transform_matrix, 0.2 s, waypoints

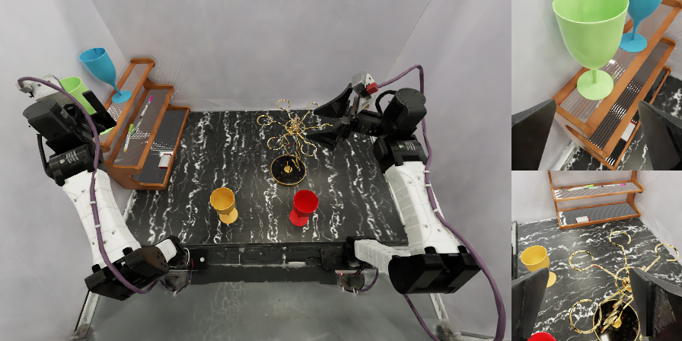R 287 -142 412, 35 94 0, 94 -35 0, 88. L 309 493 419, 84 51 -17, 52 -85 2, 88. Camera -126 8 851, 51 2 -86, 0 -100 -3
right matrix: 0.003 0.938 0.347 0.287 0.000 -0.347 0.938 -0.142 1.000 -0.003 -0.001 0.412; gripper: 0.088
left matrix: 0.132 0.523 0.842 0.309 0.108 -0.852 0.512 0.493 0.985 0.023 -0.169 0.419; gripper: 0.088

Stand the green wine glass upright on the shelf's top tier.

done
